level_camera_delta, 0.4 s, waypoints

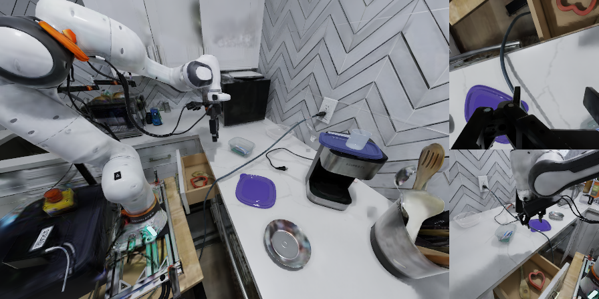R -49 354 594, 4 95 -32, 5 32 95, 70. Camera 515, -1 57 82, 100 2 0

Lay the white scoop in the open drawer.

R616371437523528493499
